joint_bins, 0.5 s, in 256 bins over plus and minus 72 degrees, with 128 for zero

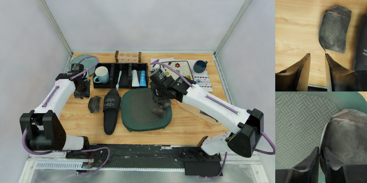R joints 47 84 75 -49 9 30, 243 -62 185, 46 25 -85, 28 -95 -13, 6. L joints 2 81 61 -49 -7 -1, 283 333 122, 34 14 -93, 9 -99 -11, 26. Camera -112 13 856, 51 2 -86, 2 -100 -1

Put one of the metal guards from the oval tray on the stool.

149 171 166 106 152 181 0 128 128 128 128 128 128 82
